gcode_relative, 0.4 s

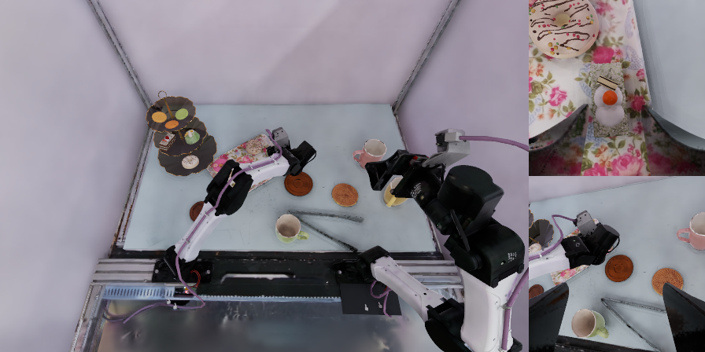R 156 -258 428, 94 20 -26, 12 -94 -31, 84. L 458 -10 33, 79 40 -46, 46 -89 1, 46. Camera -176 9 951, 51 2 -86, 1 -100 -2

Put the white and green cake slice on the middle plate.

T2 G91 G1 X0.4 Y-0.3 Z0.4 A0.0 B0.0 C0.0 S45.4
